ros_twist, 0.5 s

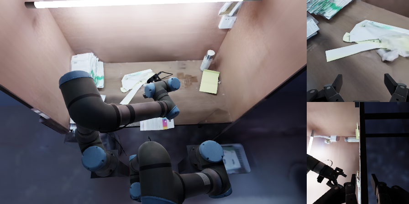R 82 -26 -3, 89 -45 1, 0 -1 -100, 35. L 456 10 112, 38 47 -79, 68 -72 -10, 88. Camera -141 9 1068, 47 -3 -88, -6 -100 0

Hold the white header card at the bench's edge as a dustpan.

right_twist: {linear: {x: 0.165, y: -0.006, z: 0.003}, angular: {x: 0.01, y: 0.00, z: -0.09}}
right_gripper: {position: 0.036}
left_twist: {linear: {x: 0.196, y: 0.057, z: 0.040}, angular: {x: -0.25, y: 0.17, z: -1.05}}
left_gripper: {position: 0.088}
